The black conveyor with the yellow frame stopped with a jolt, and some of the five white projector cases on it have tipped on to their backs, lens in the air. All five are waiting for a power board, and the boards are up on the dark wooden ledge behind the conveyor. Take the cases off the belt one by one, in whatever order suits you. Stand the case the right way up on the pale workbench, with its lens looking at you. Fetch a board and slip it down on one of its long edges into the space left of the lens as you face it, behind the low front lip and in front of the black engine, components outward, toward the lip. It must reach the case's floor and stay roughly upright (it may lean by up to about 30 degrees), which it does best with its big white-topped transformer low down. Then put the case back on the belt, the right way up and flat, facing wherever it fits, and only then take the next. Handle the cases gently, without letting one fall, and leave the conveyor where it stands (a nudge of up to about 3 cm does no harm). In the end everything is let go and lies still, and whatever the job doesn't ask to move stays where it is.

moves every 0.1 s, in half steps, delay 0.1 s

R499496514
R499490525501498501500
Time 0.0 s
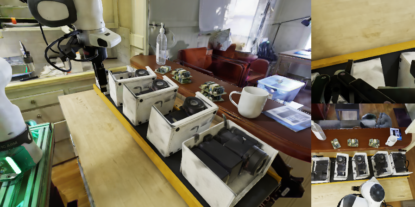C529 R450569401499598518459483589089e340477349

R498476564501496504460
R498462599501496507460
R497446637501496510460
R496438663501494513460
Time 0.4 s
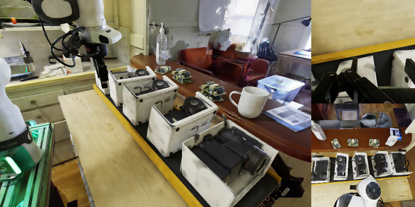C529 R449566409498598519456482588071e343476349

R495440677499494514463
R495448682499494517474
R495464685496496517484
R494478688495498515495
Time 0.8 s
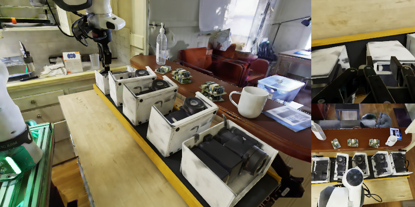C529 R447558433494598520453480586031e353472354

R496502687494498514500
R496518687494498511500
R504550677493494504500
R511578668492490497500
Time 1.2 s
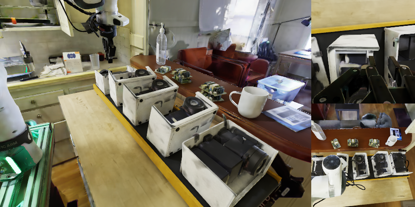C529 R445558459490598517452481585028e367468365

R516598634489488494500
R517608606490490492500
R518590570493494495500
R515566543
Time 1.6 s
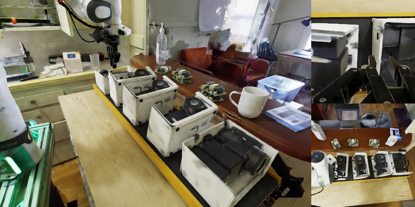C529 R444573478491599512446485583028e381469378

R513532523
R512506513
R509492510
R508490509
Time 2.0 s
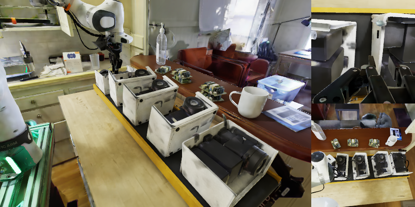C529 R445580481490599511445486582028e387470383

R507492507
R507492505
R504494504
R503496503
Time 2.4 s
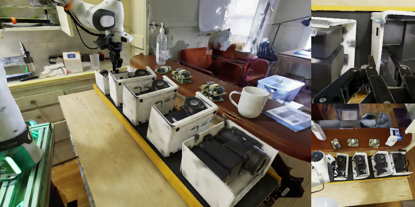C529 R446579481492599511445486582028e386470383

hold
hold
hold
hold
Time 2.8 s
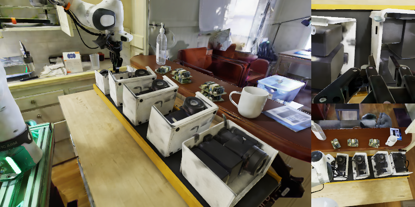C529 R446579482492599511445487583029e387470383

R500524503
R500546506
R498566507
R497578508
R496560504501500499484
R496536501501500499484
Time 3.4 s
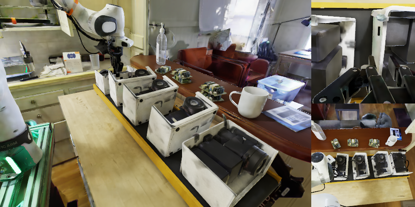C529 R446587483492599510445487583027e390472386

R496514498501500499486
R496502496
R496500496
R496500496
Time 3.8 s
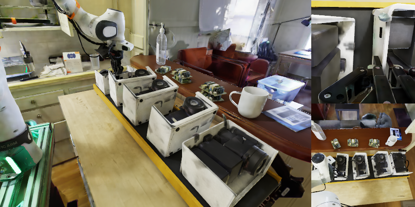C529 R446590484492599511445487583012e392472387

R496500496
R496500493
R496498493
R497496494
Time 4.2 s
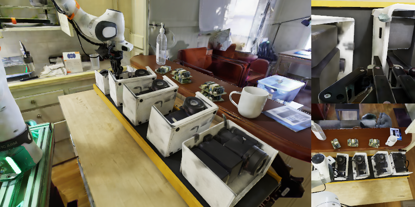C529 R446591484492599511445487583012e392472387

R499496496
R499508499
R499522501
R498536504
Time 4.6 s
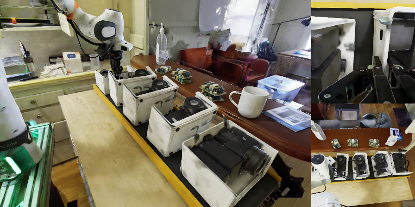C529 R446591483493599511445487583012e391472387

R498544507
R498544510
R502542511
R504532510
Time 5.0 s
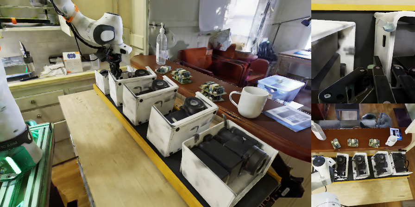C529 R445595483493599511445487583012e391472387

R507522510
R507516510
R505512509
R505512509
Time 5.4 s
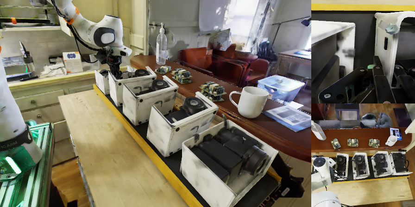C529 R444597483493599511445487583012e393473388

R505512509
R505510509
R505506509
R505502509
R504500507
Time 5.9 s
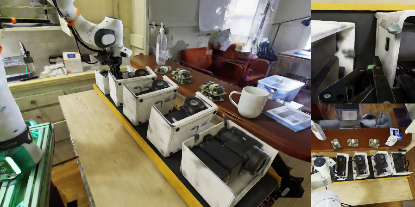C529 R445598483493599511445487583012e394473389

R503498503
hold
hold
hold
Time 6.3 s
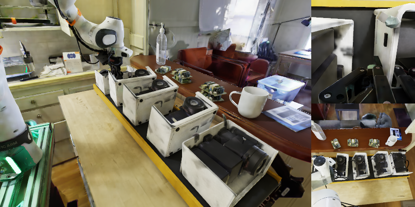C529 R445598484492599511445486583012e394474390

hold
hold
R499498496
R499498496
R499498496
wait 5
R500498500500500500488
R500498500500500500488
R500498500500500500490
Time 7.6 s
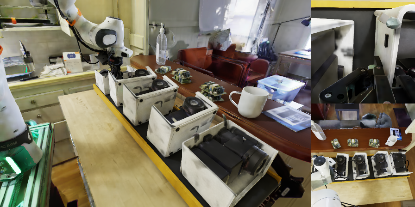C529 R445598484492599511445487583009e394474390

R500498500500500500493
R500498500500500500493
R500498500500500500493
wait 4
R500478500501500501493
R500460500504500502493
R497428500506498503493
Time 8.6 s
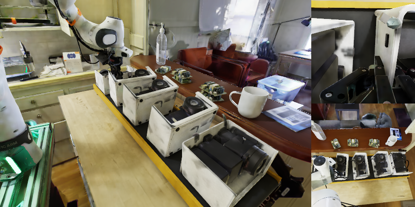C529 R445598484492599510445487583008e394474389

R496402501508496503493
R487400498508482503493
R481408493510466502493
R467430487508446503493
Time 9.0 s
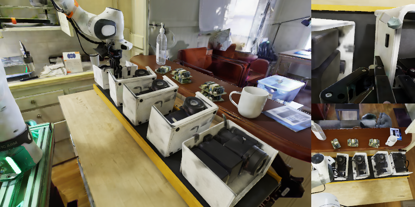C529 R444587482491599510442487580008e390472386

R457450485508434503493
R450466489507424505493
R444476494508420503493
R438484500508418503493
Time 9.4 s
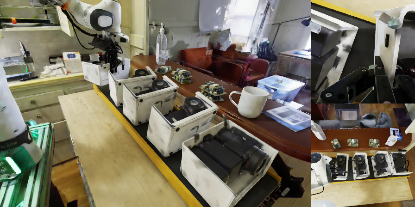C529 R439580479487599506420486558008e385470382

R433490504508416503493
R427500506507416505493
R426508507507416505493
R424516512507416505493
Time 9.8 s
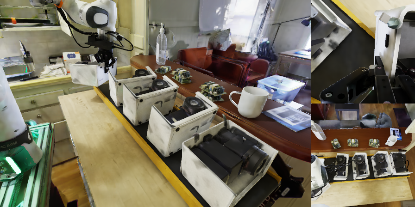C529 R430580478484599500403485521008e383470382

R426522516507416502493
R428530522507414502493
R431538528506414500493
R434548535504418502493
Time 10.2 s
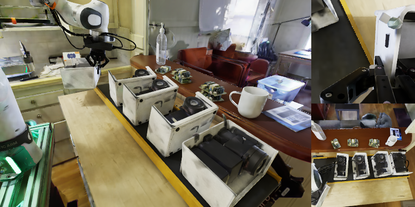C529 R418583479484599494404483480008e382470383

R438556539504422502493
R448562541506432503493
R457566542506442503493
R471568537506458503493
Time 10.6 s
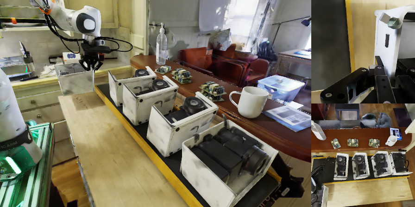C529 R408590481487598488417483447008e383471387

R481568533508470503493
R491554529510482502493
R497542524508488500493
R499526520508492500493
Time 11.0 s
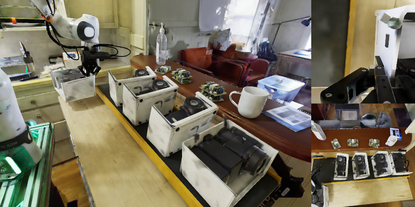C529 R405598483488598486425482436008e386473392

R498514518508494500493
R496506517508494500493
R495504515508494500493
R496518514508494500493
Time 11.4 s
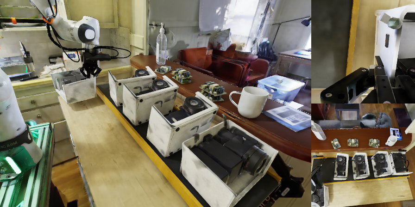C529 R406600484489598487426483435008e387473393

R496530514508494500493
R495540510506496500493
R497544508
R497542508
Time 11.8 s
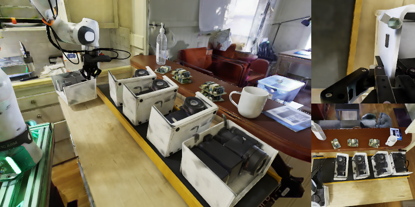C529 R406603484489599489426485434008e388474394

R497536511506498500493
R497532511
R498530510
R498526510
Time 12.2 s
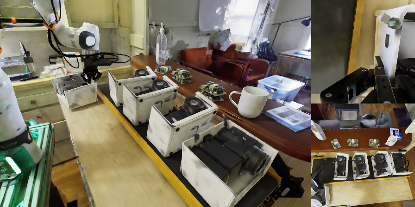C529 R405607485489599489427485433008e390475396

R500524508504500499493
R498524507
R498524507
R498524507
R498524507
R498524507
R498524507
R498524507
R498524507
R498512504501500499521
R500500500500500500521
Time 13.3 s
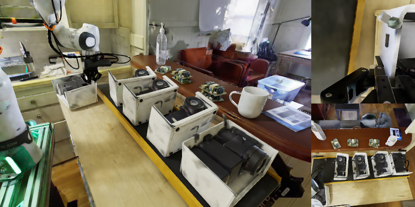C529 R405608485490599489427485433008e390475396

R501488501500500500520
R503476503500500500510
R507450505
R510426505
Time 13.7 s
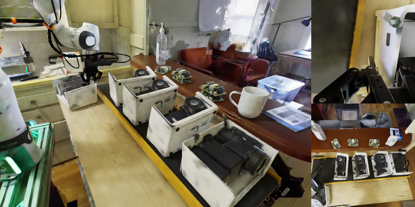C529 R406607485490599489427485433029e389475396

R521406497501504499500
R532392487503508500500
R552382472504512499500
R570376458506516497500
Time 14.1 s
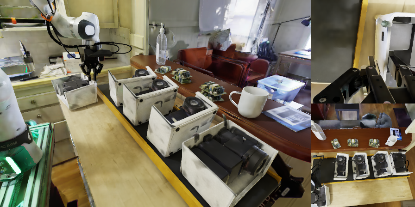C529 R410594485493599489426487434029e385472390

R589378449507522493510
R600382447510528491510
R616398452513536488508
R624410458515544487500
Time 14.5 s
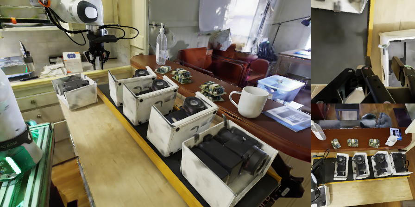C529 R425575479498600493418495443039e379469380

R640430468518554484500
R651446477519562483500
R665460486524568481500
R675470494525572480500
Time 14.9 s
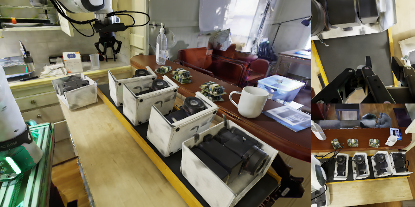C529 R445562473507600501406507467038e376468375

R677482496531574480500
R680492502534576481500
R678508506539578484500
R679518508542580487500
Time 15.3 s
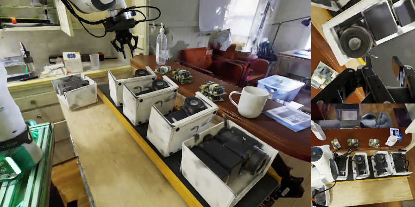C529 R471556470520597512402520506038e379468375

R681532509549584488500
R682540508552584489500
R681550509557584492500
R679554508560584495500
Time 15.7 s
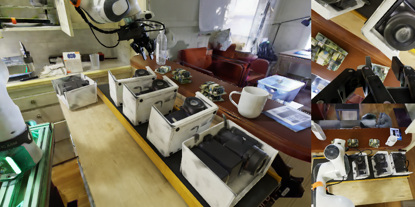C529 R496558469535591523416520550038e388470378

R659564515552568498500
R639570523544554501500
R601568528530532500500
R572560529517518501500
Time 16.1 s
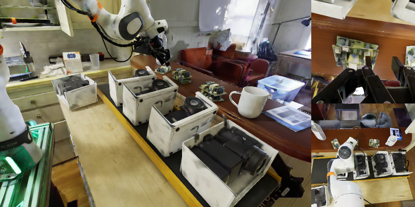C529 R517565469546583531438505578038e400474383

R546542524508508500500
R529526517504504499500
R521514511
R515512508
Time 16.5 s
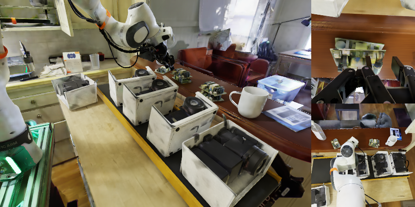C529 R523570472547582533442501581038e407477386

R514514506
R512516505
R511516503
R510512502
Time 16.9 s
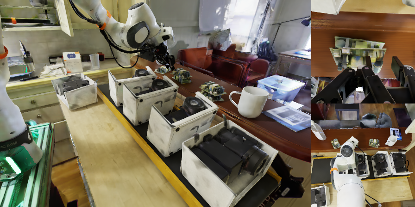C529 R523570473548582533442501582038e407478386

R507506502
hold
hold
hold
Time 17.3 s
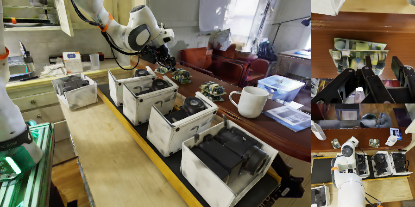C529 R525571473548581533443501582038e409479387

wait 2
R496500498
R496500498
R496500498
R496500498
R496500498
R496500498
R496500498
R496500498
R496500498
R496500498
R496500498
R504508502
R510516505
R514522509
R519528512
R522526512
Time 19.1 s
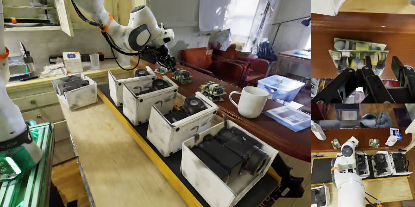C529 R525572473548582533443501582038e409479387

R523522514
R523512514
R522508512
R521504514
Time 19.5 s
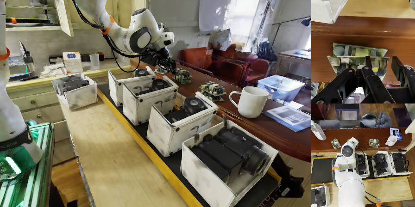C529 R525575473547582532443501582038e411480388

R519502512
R519502512
R519504512
R517504509
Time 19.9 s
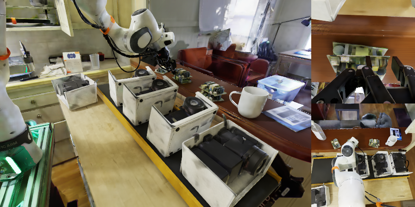C529 R526575474547582533443501582038e411480388

R512504508
R507502505
hold
hold
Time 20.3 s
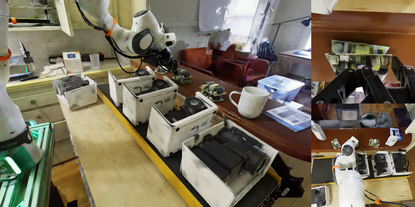C529 R528576475548581533443501582038e413481389

R497498497
R497498497
R497498497
R497498497
R497498497
R497498497
R497498497
R497498497
R497498497
R497498497
R497498497
R497498497
R497500497
R496500498
R496502498
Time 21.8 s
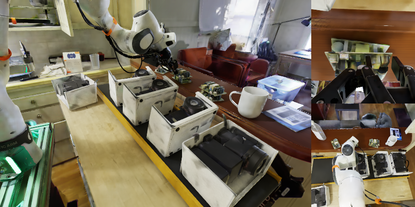C529 R528575475548581533443501582038e413481390

R496502498
R496502498500500503462
R496502498500500503462
R497500497500500503465
R497500497500500503476
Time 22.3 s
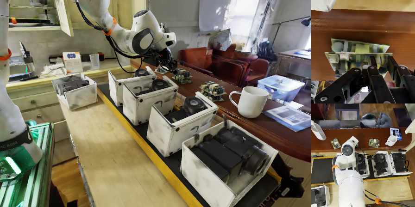C529 R528575475548581533443501582025e413481390

R497500497501500501476
R499500499501500501476
hold
hold
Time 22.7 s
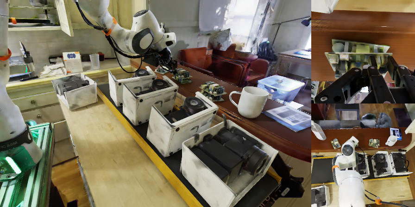C529 R528575475548581533443500582025e413481389

hold
hold
R496490498
R493478498
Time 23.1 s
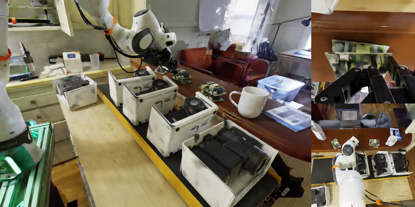C529 R528575475547581533443500582025e412481389

R480452496493496493490
R471430494488494484490
R455428498478486469490
R452442498476488468490
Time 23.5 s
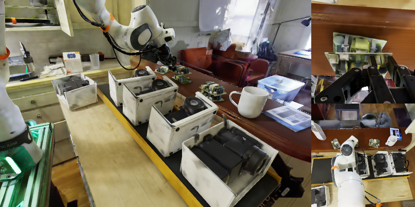C529 R526570475550580532440505580025e409479388

R445454501472486463490
R453466502478488466490
R442466504470484460490
R452472503476486468490
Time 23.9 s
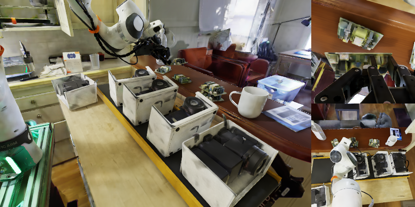C529 R518563475561575525436528572025e401475386

R432464505465480459490
R406464506457470455490
R379464506449462452490
R351472502446454458490
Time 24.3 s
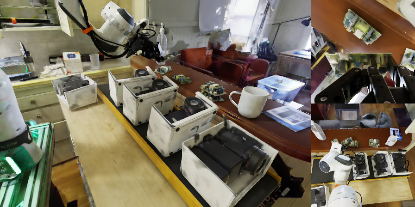C529 R508559476573566519436554555025e394472383

R333478497442450463490
R321486492439446466490
R317490488437444468490
R314490485437442468490
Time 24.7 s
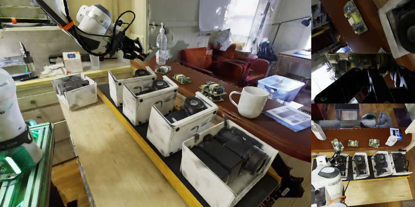C529 R484558477579558519439577519025e383469374

R317490485435442467490
R318490486435442467490
R318490489435444467490
R318492489435446467490
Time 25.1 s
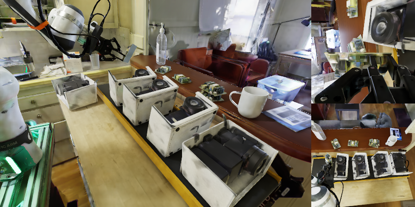C529 R457558475581553523453584474025e372468363

R316492490435448467490
R316490493435450467490
R316490496435450467490
R319490499435450467490
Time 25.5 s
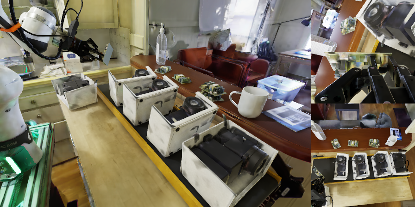C529 R429559473584548526478573435025e365469353

R320492503437450468490
R330498505438450470490
R338504506441450473490
R355512507445450477490
